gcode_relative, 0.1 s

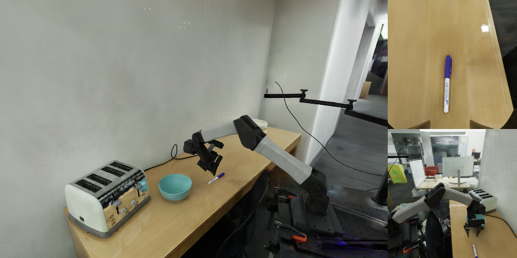R 454 -206 91, -24 -60 -77, -91 41 -4, 59. Camera 224 675 673, 32 -88 -34, -94 -34 0

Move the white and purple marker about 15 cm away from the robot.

G91 G1 X0.4 Y-3.5 Z-2.2 A0.0 B0.0 C0.0 S53.5
